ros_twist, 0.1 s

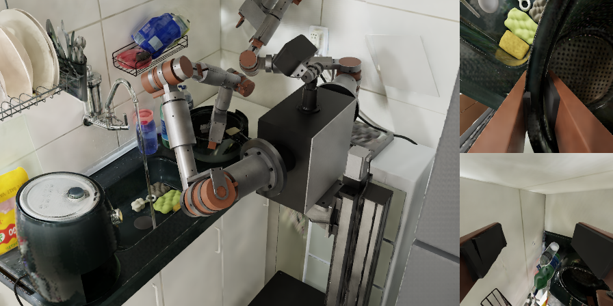R 472 -420 362, 59 -2 -81, -81 1 -59, 72. L 317 11 113, 21 8 -97, 56 -82 5, 11. Camera -672 1269 1168, 48 -67 -56, -81 -59 0

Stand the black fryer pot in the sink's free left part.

right_twist: {linear: {x: 0.000, y: 0.000, z: 0.000}, angular: {x: 0.00, y: 0.00, z: 0.00}}
right_gripper: {position: 0.072}
left_twist: {linear: {x: -0.089, y: 0.114, z: 0.139}, angular: {x: -0.01, y: 0.02, z: -0.02}}
left_gripper: {position: 0.000}
